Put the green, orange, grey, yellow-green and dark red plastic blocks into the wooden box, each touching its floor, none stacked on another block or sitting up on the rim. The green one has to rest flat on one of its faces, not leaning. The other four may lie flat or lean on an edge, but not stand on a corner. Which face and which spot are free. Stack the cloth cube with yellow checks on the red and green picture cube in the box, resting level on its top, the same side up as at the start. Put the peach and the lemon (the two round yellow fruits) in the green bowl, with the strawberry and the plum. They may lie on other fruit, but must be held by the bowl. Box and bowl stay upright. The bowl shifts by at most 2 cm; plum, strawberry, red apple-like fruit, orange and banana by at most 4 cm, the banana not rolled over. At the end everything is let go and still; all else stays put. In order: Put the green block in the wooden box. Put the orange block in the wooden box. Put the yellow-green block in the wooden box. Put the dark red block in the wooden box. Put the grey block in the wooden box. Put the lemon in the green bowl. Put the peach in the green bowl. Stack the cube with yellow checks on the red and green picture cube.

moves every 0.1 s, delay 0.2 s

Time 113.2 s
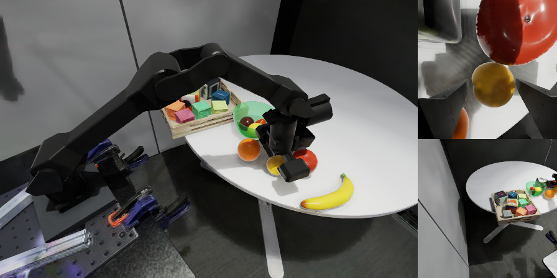C544 R550622343516599504524500403066

R499501500500500500491
R500500500500500500491
R500500500500500500491
R500500500500500500491
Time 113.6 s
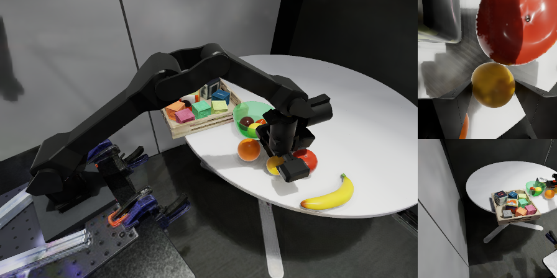C544 R550623343516599504524500403057

R500500500500500500491
R500500500500500500495
R500500500500500500495
R500494501500500500495
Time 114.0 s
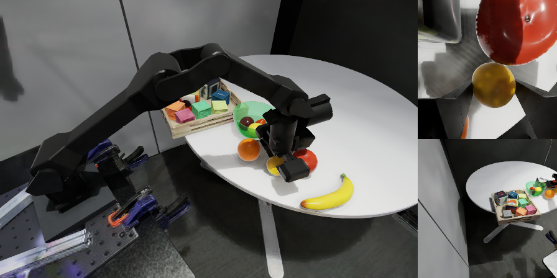C544 R550623343516599504524500403054

R499489503500499499506
R499485505
R499485505
R500485505500499499500
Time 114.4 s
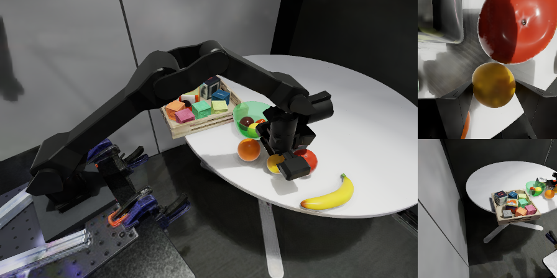C544 R550620344517599504525500403055

R499485505
R499484504500499498500
R500487504
R500488503
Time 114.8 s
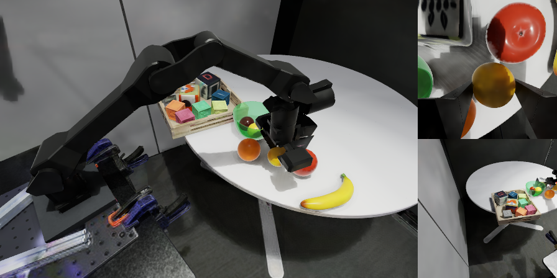C544 R549614346518598505526500403055

R499486504500499499500
R499485505
R500484505501499498500
R500485505
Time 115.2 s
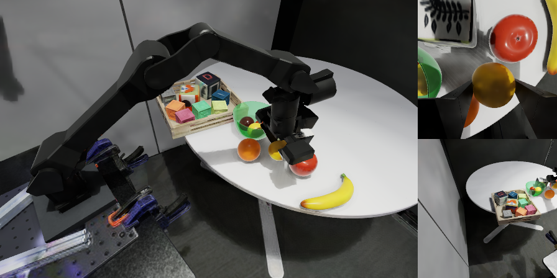C544 R549609347519598505527500404055

R499484504500499499500
R499484504500498499500
R500487504
R500488504
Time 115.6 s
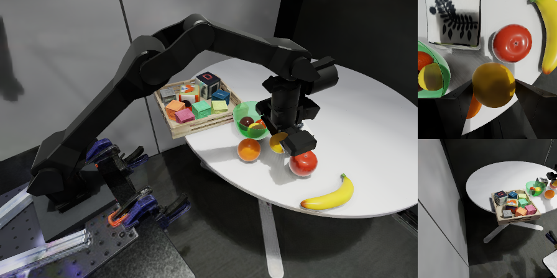C544 R549604349520598505528500404055

R499486505500499499500
R499485505
R500484505500499498500
R499484504
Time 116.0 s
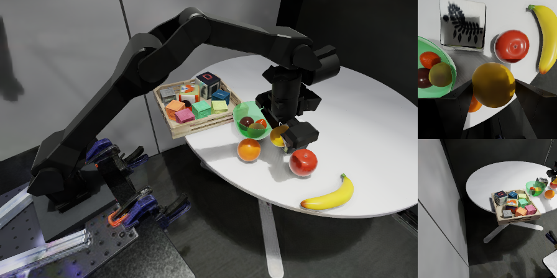C544 R549599350521598506529499404055

R499485504
R499484504500499499500
R499488504
R500494502
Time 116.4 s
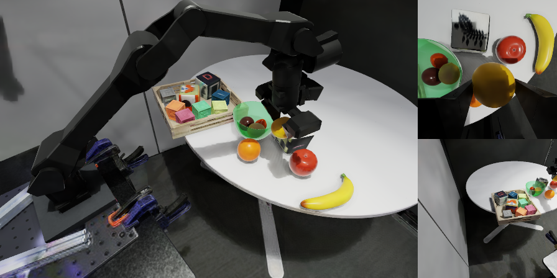C544 R549593352522597506530499405055

R500497501
hold
hold
hold
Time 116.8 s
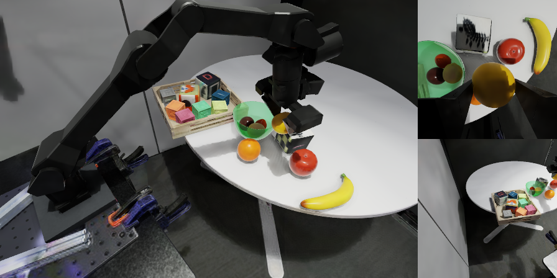C544 R549591353523597506531499405055

hold
R501501505500496499500
R501507521500488497500
R501514540499478495500
R498520557498469493500
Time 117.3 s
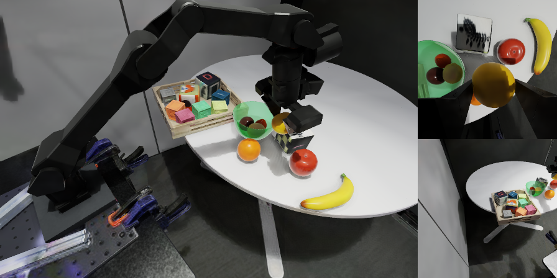C544 R549591353523597506532499405055

R494522565497465491500
R490522567497464490500
R487521561497467491500
R487517550498473492500
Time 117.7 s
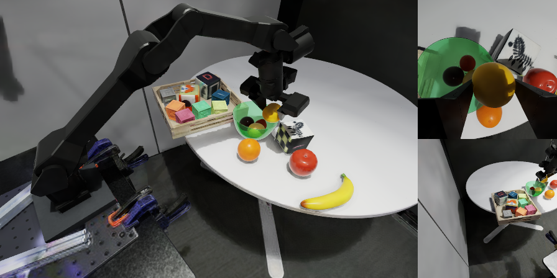C544 R548599377529594516569491429055

R491510531499483495500
R496505512499493498500
R499501502
hold
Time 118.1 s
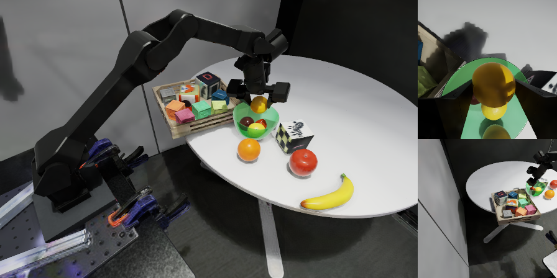C544 R543605394531592524587482455055

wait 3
R500506500
R500512499
R501516499
R500516500
